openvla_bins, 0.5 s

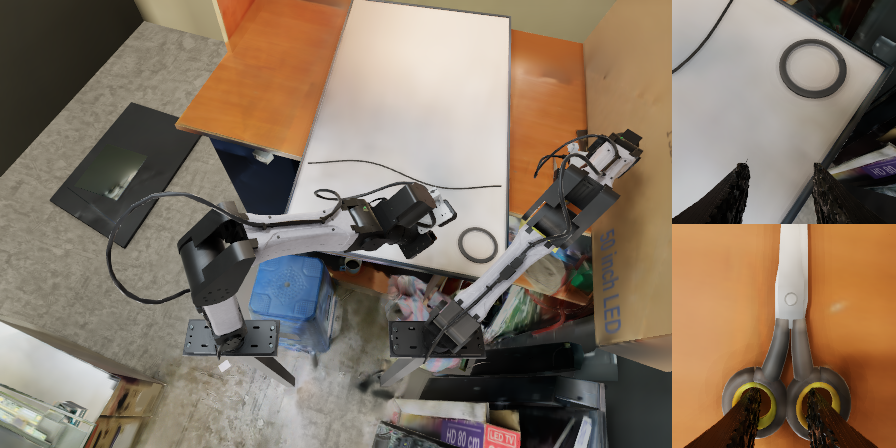R 598 -78 1026, 4 25 97, 98 17 -8, 30. L 197 19 832, 64 7 77, 42 81 -42, 39. Camera 899, -1 -45 -89

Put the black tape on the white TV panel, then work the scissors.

135 103 96 145 141 120 76 128 128 128 128 128 128 109
